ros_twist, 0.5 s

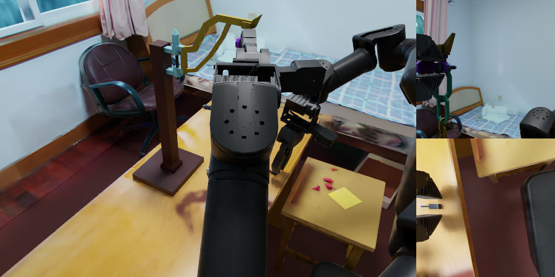R 368 -186 39, 12 5 -99, 15 99 7, 24. L 427 20 528, 51 -86 0, 0 0 -100, 20. Camera 149 592 760, 43 -66 -61, -84 -55 0

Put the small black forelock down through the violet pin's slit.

right_twist: {linear: {x: 0.003, y: 0.002, z: -0.031}, angular: {x: 0.00, y: 0.00, z: 0.01}}
right_gripper: {position: 0.022}
left_twist: {linear: {x: 0.000, y: 0.000, z: 0.000}, angular: {x: 0.00, y: 0.00, z: 0.00}}
left_gripper: {position: 0.017}
